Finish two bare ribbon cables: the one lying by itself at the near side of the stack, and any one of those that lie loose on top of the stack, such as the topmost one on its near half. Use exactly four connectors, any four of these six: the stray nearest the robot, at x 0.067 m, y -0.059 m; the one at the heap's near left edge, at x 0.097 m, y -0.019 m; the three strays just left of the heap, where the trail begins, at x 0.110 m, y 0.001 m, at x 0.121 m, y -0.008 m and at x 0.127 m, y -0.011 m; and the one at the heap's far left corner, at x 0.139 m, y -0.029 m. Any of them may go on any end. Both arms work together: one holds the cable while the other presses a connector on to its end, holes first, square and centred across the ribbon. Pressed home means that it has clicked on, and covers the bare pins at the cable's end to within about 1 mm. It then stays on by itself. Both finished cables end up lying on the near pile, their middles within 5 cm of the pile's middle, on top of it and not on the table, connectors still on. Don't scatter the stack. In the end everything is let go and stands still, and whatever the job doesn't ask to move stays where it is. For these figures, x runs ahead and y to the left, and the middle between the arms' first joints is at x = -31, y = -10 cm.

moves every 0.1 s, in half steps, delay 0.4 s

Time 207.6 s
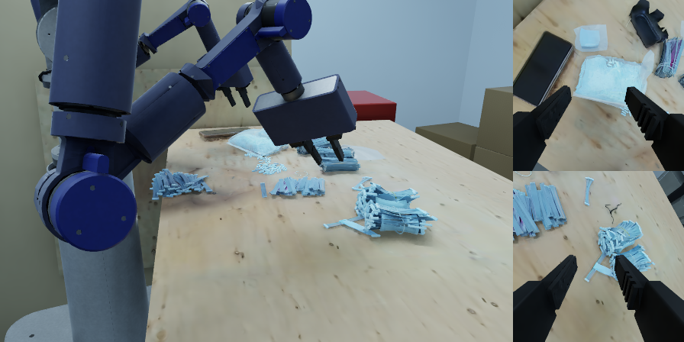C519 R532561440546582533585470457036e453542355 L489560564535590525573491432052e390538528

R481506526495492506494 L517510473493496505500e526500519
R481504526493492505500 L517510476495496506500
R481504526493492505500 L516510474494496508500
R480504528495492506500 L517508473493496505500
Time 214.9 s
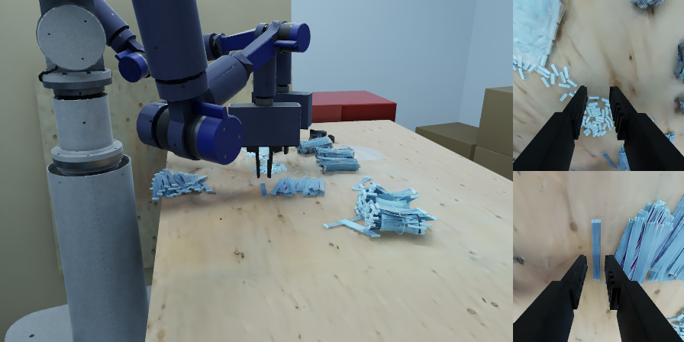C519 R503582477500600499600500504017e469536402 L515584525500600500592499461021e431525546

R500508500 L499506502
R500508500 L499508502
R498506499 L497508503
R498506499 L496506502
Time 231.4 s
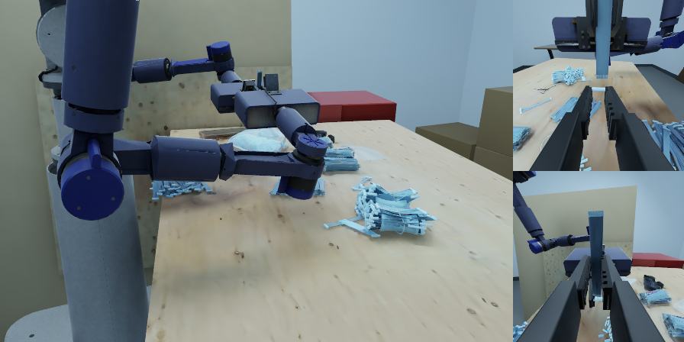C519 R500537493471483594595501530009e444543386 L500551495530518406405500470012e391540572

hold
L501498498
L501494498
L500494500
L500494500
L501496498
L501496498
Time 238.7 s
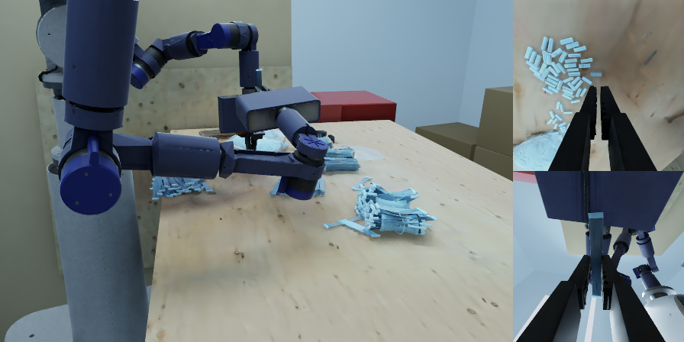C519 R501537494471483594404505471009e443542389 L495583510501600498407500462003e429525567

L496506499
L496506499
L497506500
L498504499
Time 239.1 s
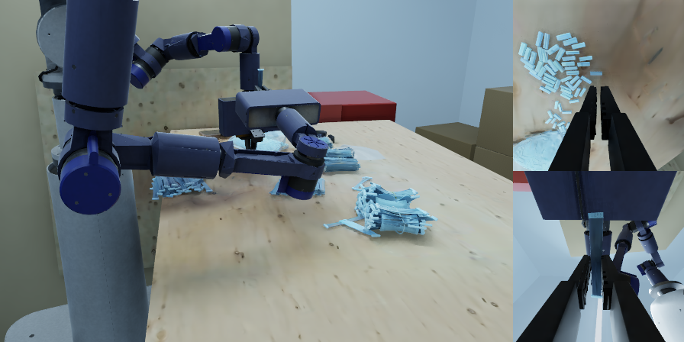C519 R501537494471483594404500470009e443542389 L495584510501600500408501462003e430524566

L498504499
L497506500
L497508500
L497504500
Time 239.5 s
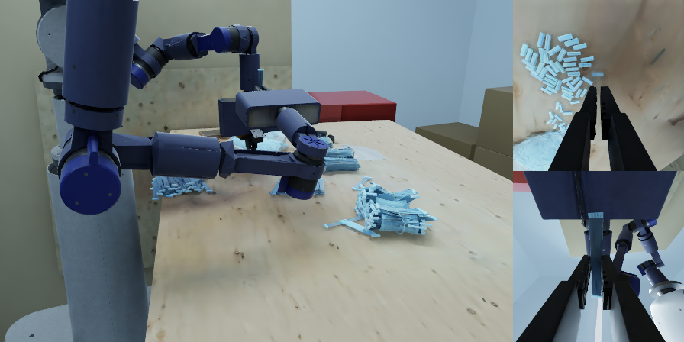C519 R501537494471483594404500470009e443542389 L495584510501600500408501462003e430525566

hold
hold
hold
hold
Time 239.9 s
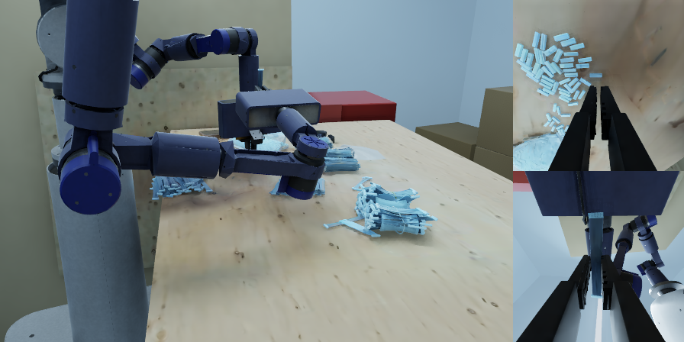C519 R501537494471483594404500470009e443542389 L495585510501600500408501462003e429525566

L497502500
L496504502
L495504503
L496502502
L496502502
L494504501500498500500
L493504502
L496504502
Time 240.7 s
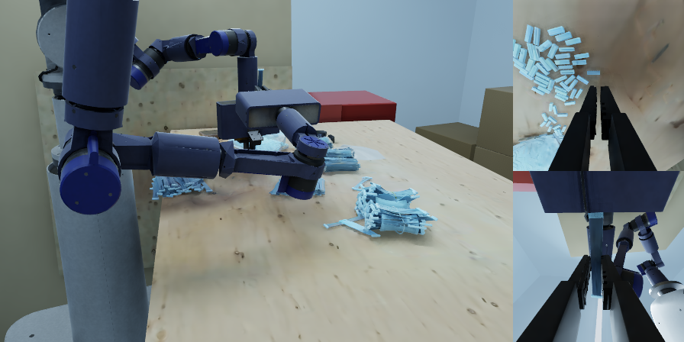C519 R501537494471483594404500470009e443542389 L494586510501600500408501462003e428526567

L499504502
L499506502
L499508502
L500506500
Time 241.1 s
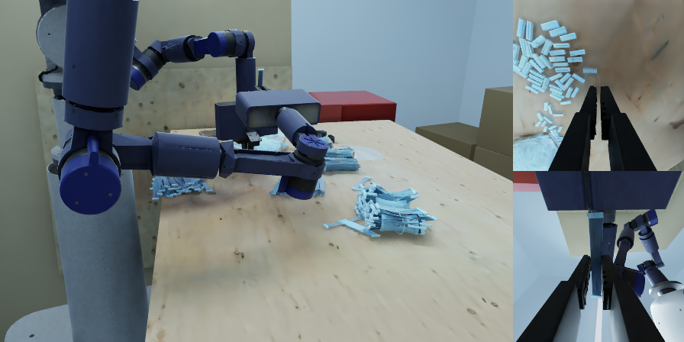C519 R501537494471483594404500470009e443542389 L493587511501600500408501461003e427526567

L500506500
L500506500
L500506500
L500506500
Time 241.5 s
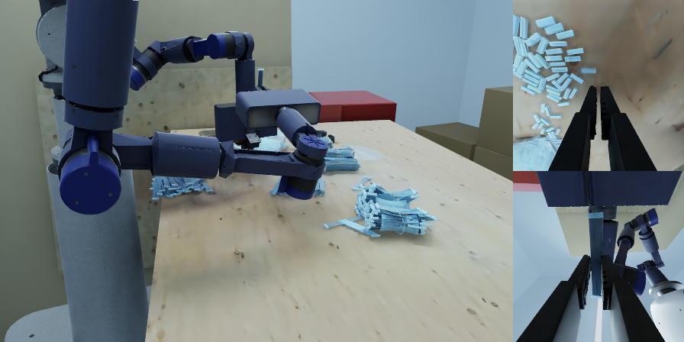C519 R501537494471483594404500470009e443542389 L493588511501600500408501461003e427526567

L498506499
L500506500
L500506500
L500508500
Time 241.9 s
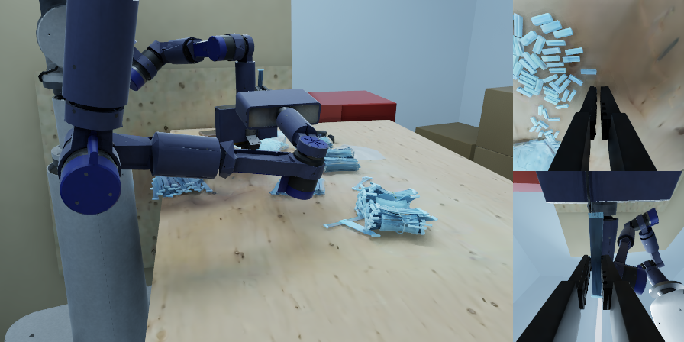C519 R501537494471483594404500470009e443542389 L493589511501600500408501461003e427526567

L500500500
L500500500
L499502502
L499498502
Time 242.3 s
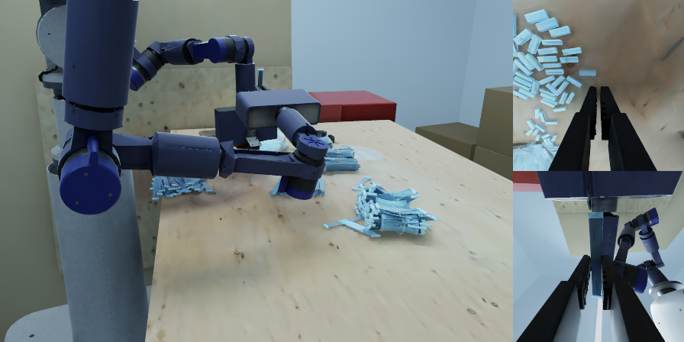C519 R501537494471483594404500470009e443542389 L493590511501600500408501461003e427527567

L500496500
L498498499
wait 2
L507500501
L512500502
L512498502
L513498500
L513500500
L508500499
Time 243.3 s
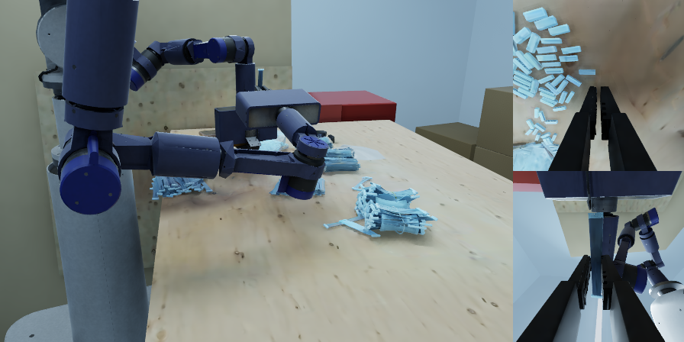C519 R501537494471483594404500470009e443542389 L493590511500600500408500461003e427526567

L506500502500500500519
L502498501500500500519
L502500501500500500510
hold
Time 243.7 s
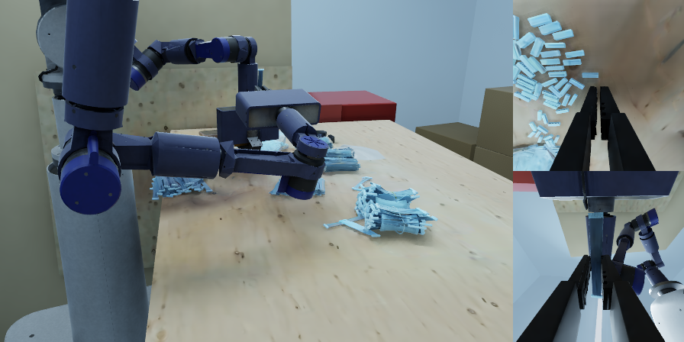C519 R501537494471483594404500470009e443542389 L494590510500600499408500461007e428526567

hold
hold
L503500497
L502500494
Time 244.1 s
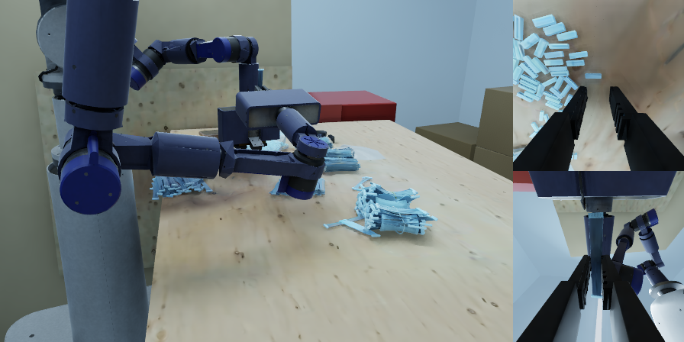C519 R501537494471483594404500470009e443542389 L494590511500600499408500461021e428526566

L502500494
L504500493
L504500493
L504500493
L502500491
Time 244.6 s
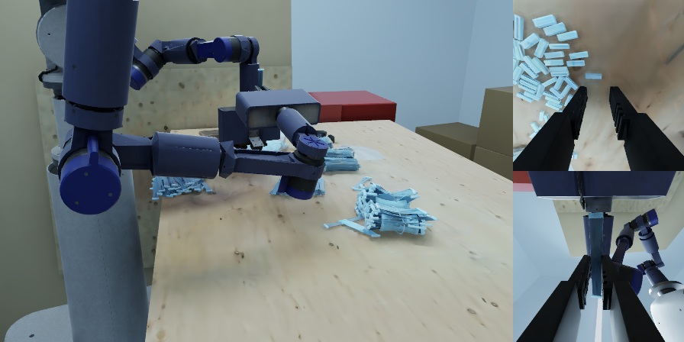C519 R501537494471483594404500470009e443542389 L495590510499600500408499460021e428525566

L501500493
L502500494
L502500494
L502500491
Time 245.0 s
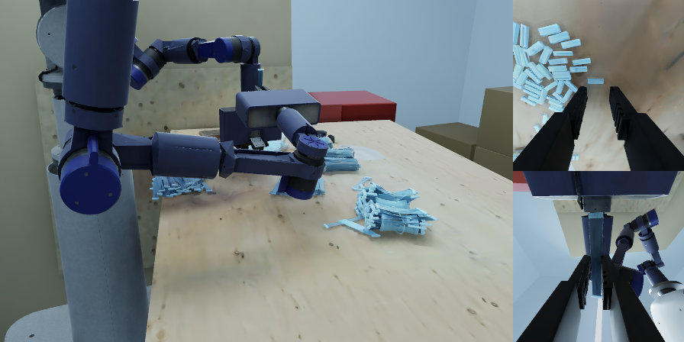C519 R501537494471483594404500470009e443542389 L496590509500600500408500461021e429525565

L502500491
L502500494
hold
hold
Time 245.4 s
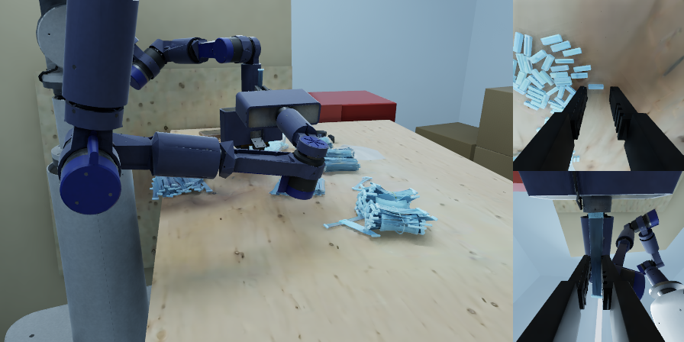C519 R501537494471483594404500470009e443542389 L496590508500600500408500461021e429525564

hold
hold
L500500497498500499487
L498500499498500499487
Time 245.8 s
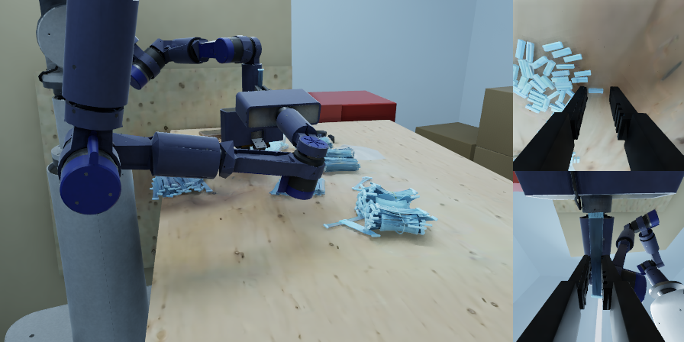C519 R501537494471483594404500470009e443542389 L496590508500600500408500461021e430525563

L500500500500500500493
hold
hold
hold
L500488500500500500506
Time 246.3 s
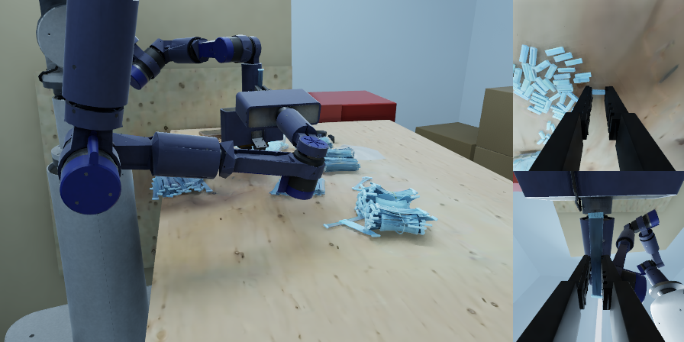C519 R501537494471483594404500470009e443542389 L496590507501600499408500461012e430525563

L500476500498500499500
L501468496484502494500
L504466493472504490500
L502472494468504489500
L501476493466502491500
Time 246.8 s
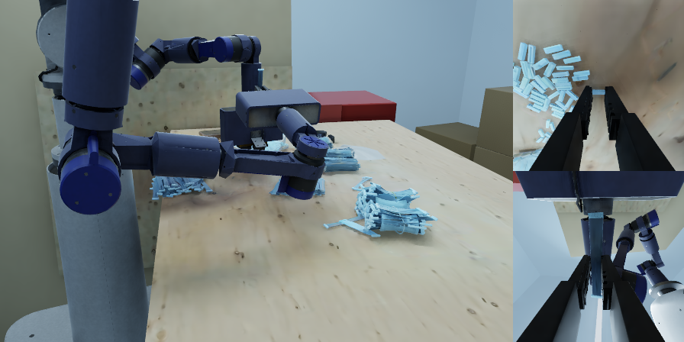C519 R501537494471483594404500470009e443542389 L496588506501600499408500461012e429525565

L502476494466502491500
L501476493468502489500
L501476493468502489500
L501476493466502488500
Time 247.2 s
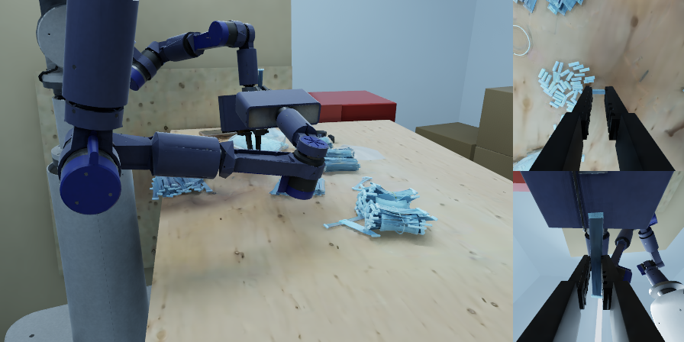C519 R501537494471483594404500470009e443542389 L498580505509597476407500464012e423528572

L502476494466502488500
L501476493466502491500
L501476493466502491500
L501476493466502488500e453516500
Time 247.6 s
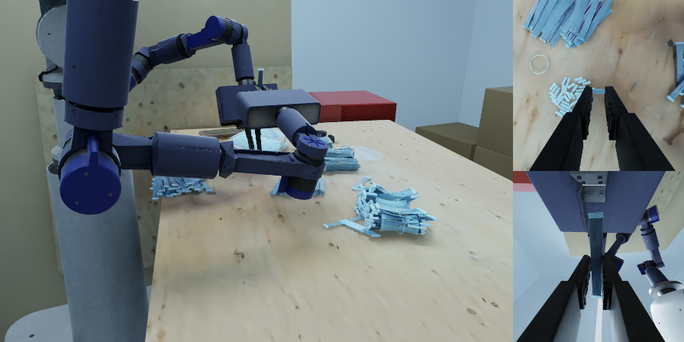C519 R501537494471483594404500470009e443542389 L499574503516587453406499466012e413531579

L501476493466500488500e454516493
L500476490465500489500
L502476491466500491500
L502476494466500491500
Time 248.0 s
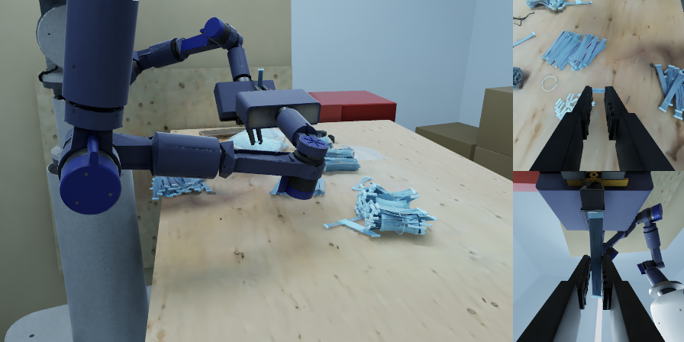C519 R501537494471483594404500470009e443542389 L499568501522571433405500469012e404534581

L502474494465500489500
L502474491465500489500
L502472491466500491500
L502472491466500491500
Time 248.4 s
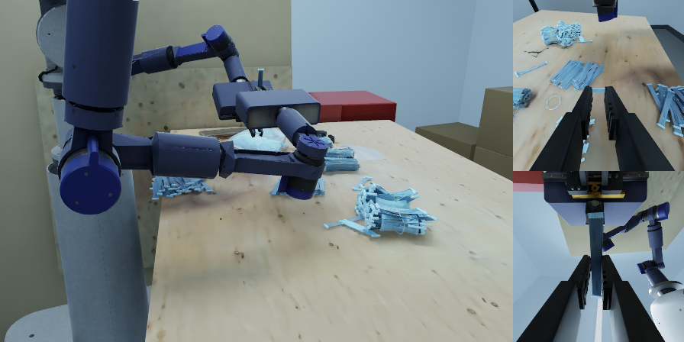C519 R501537494471483594404500470009e443542389 L500562500527547416405501470011e396537579

L502450488475500493500
L504430485483500496500
L503456490491500498500
L501488498e499502489
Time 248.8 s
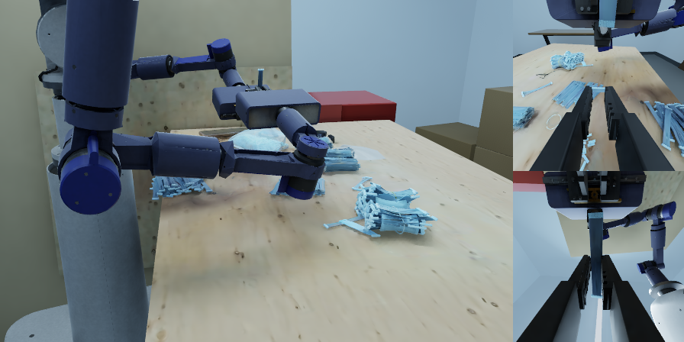C519 R501537494471483594404500470009e443542389 L500558499529525408405501470011e393539576

hold
hold
hold
hold
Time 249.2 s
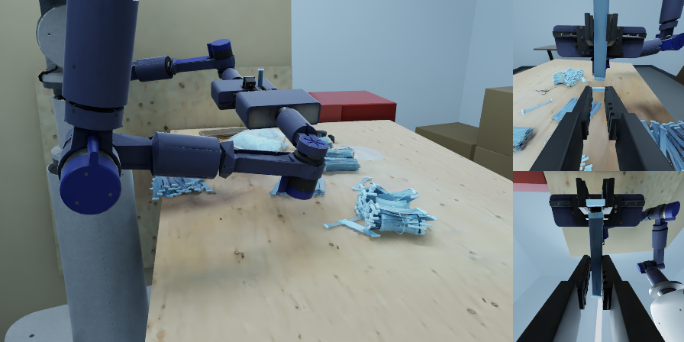C519 R501537494471483594404500470009e443542389 L500549497529518406405500470011e392540574

R500500503
R501498508
R501498508
R499498507
R502498507
R501498506
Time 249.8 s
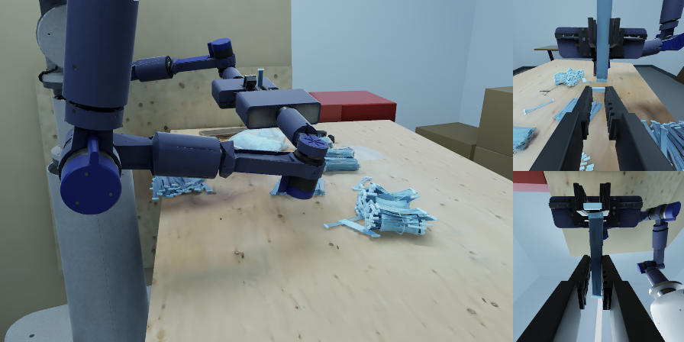C519 R501536494471483594405500470009e443542390 L500549497529517406405500470012e392540573

hold
hold
hold
hold
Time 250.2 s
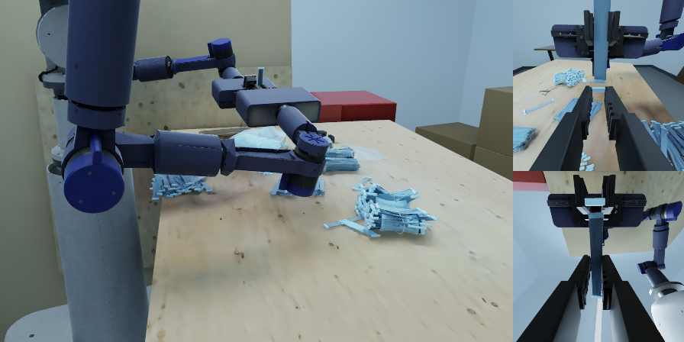C519 R501536496471483594405500470009e444542390 L500549497529517406405500470012e392540573

L501498498
L500496497
L498494499
L500494500
L501494498
L501494498
L500492500
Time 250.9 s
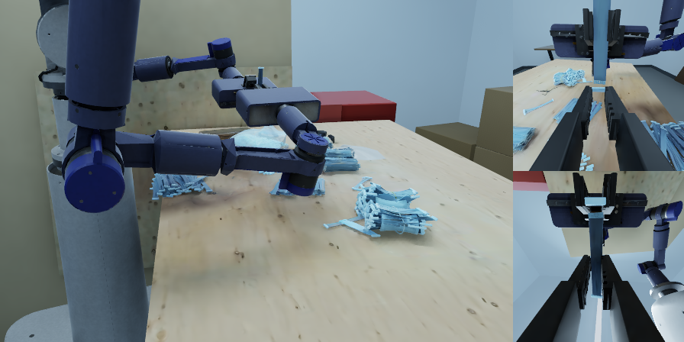C519 R501536496471483594405500470009e444542391 L500548497529517406405500470012e392540573

L500494500
L501494498
L501492498
L500492497
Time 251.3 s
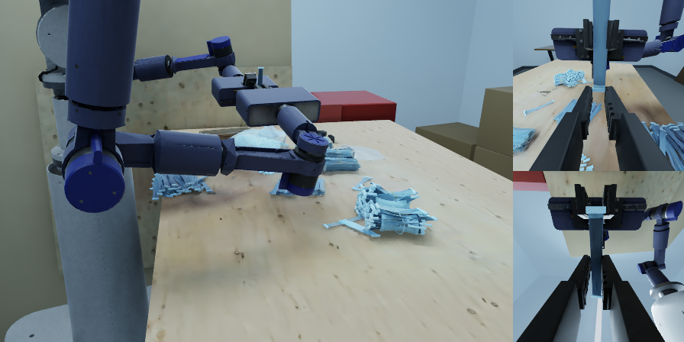C519 R501536496471483594405500470009e444542391 L500547497530518406405500470012e392540573

L498494499
L500494500
L501492498
L500492497
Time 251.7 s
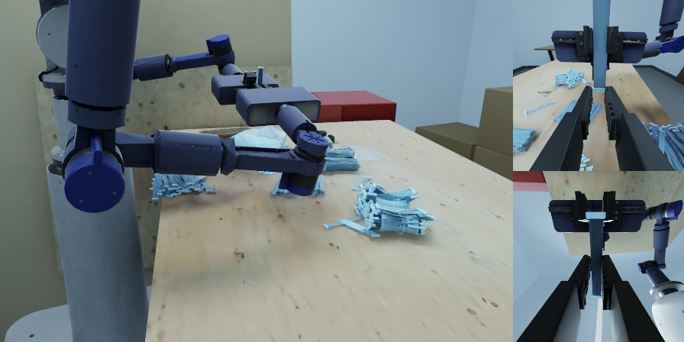C519 R501536496471483594405500470009e444542391 L500546497530518406405500470012e392540573

L500492497
L500492497
L500490497
L500490497
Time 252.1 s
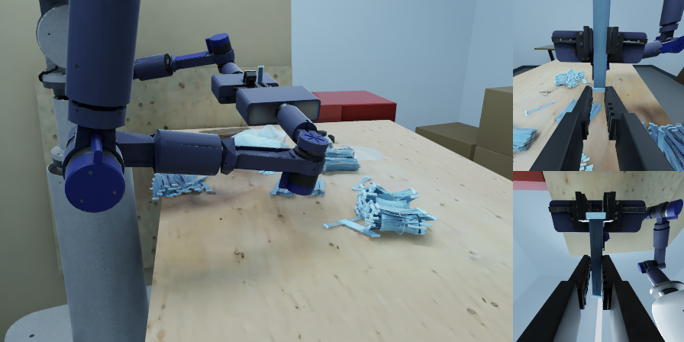C519 R501535496470482594405500470009e444542391 L500546497530518406405500469011e392540573

L500500500
L500500500
hold
L500496497
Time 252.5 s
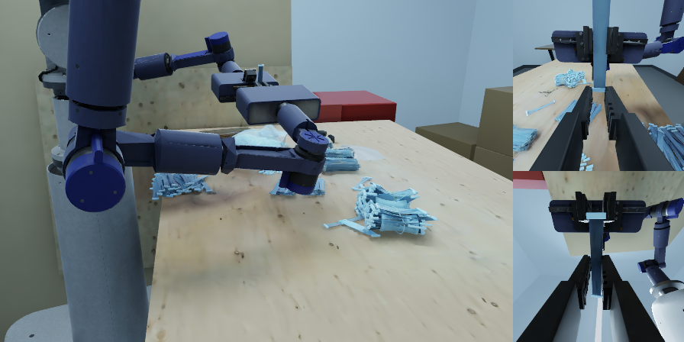C519 R501535496470482594405500470009e444542391 L500545497530519406405500469012e392540573

L500496497
L500496500500500500514
L500498500500500500511
L500500500500500500505
hold
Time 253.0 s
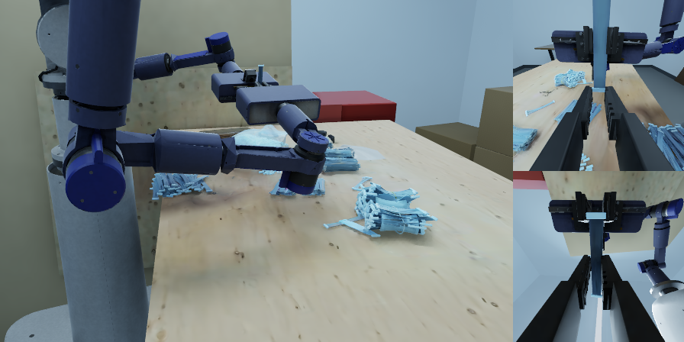C519 R501535496470482594405500470009e444542391 L500545497530518406405500470014e392540573

hold
hold
L497504510
L494508521
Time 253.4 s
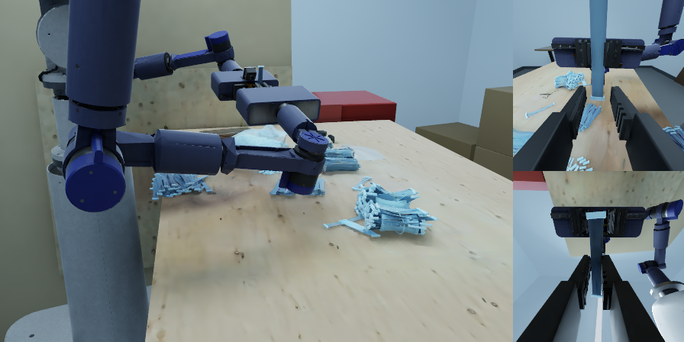C519 R501535496471483594405500470009e444542391 L500544496530518406405500470023e392540574

L494510521502500501500
L497514523510498510500
L498518524514496517500
L499514517513496513500
R493506496494500498500 L501516514516494515500
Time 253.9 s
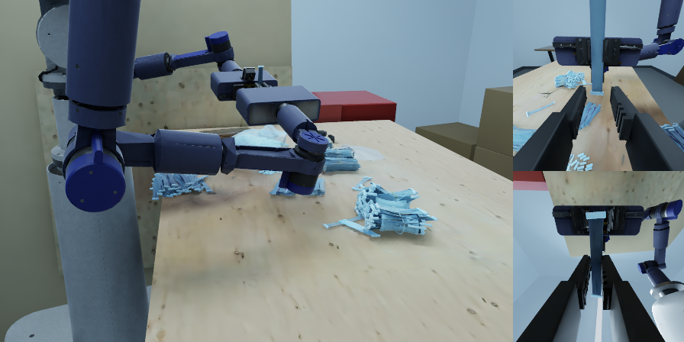C519 R501535496471483594405500470009e444542391 L499545499529518406405500470023e392540575

R487514494485500496500 L502520517521494522500
R481518492481500495500 L502516517520496519500
R478520492479500494500 L501512514516496515500
R478520492479500494500 L501512511514496514500
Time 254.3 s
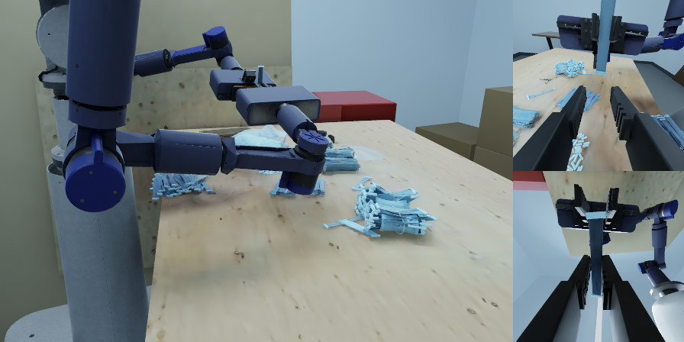C519 R500536496471484594405500470009e443542390 L499549502530531410407490466023e392538579

R485514496487500494500 L502510507510498510500
R485514496487498494500 L502510507511496509500
R482516493481498495500 L501512511513494513500
R478518492478500492500 L501512511513494513500
